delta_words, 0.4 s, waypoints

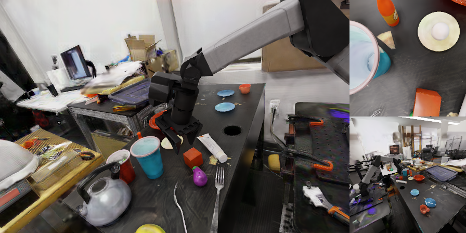R -46 338 421, -37 89 26, 74 12 66, 59. Camera 439, -11 47 88, 97 22 0

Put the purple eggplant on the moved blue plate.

R right 42 down 9 near 99 tipnear 6 cw 17 tipright 5 open 1
